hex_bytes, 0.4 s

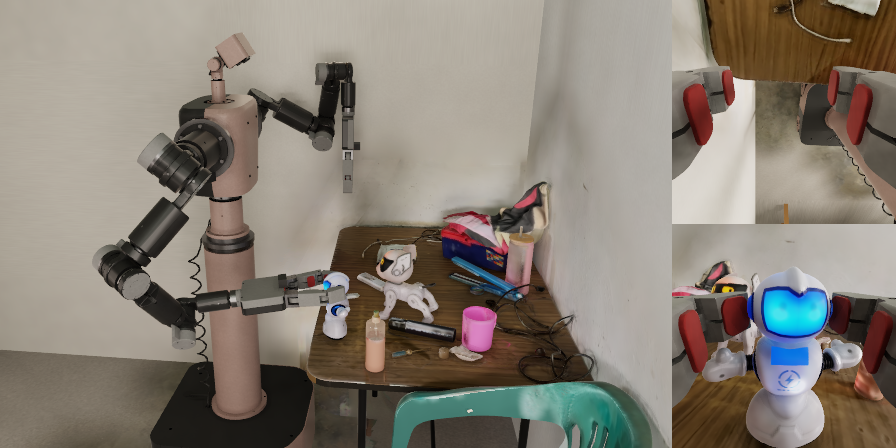R 12 719 1499, 99 -9 11, 11 -2 -99, 65. L 45 657 2205, 0 100 -2, -7 -2 -100, 105. Camera 875, 0 34 94, 100 0 0

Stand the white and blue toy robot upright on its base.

7CA7F67E2800800800D65800800800800800800000
